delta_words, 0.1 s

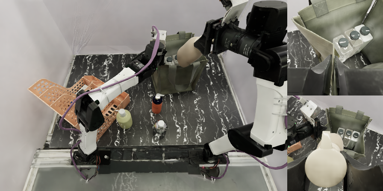R 195 351 428, -44 31 84, 89 0 46, 46. L 74 561 578, 32 29 90, 95 -7 -32, 3. Camera 846, -2 86 51, 100 2 0

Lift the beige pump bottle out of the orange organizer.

R down 3 near 1 tipnear 1 close 46 L left 7 up 1 tipright 1 close 3
